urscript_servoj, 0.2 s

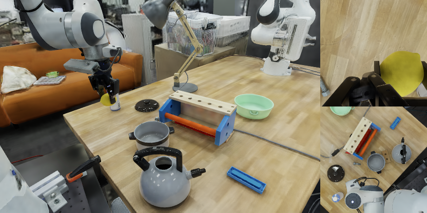R joints 22 11 23 -145 -9 155 27, 321 338 125, 1 0 -100, -43 90 0, 53. Camera 160 -338 448, 44 75 -48, 85 -53 -5
servoj([0.3858, 0.1867, 0.4054, -2.5224, -0.1592, 2.7065, 0.4768])
rq_move(102)

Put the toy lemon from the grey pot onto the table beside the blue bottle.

servoj([0.4525, 0.2724, 0.4037, -2.4375, -0.2163, 2.6880, 0.5420])
rq_move(217)
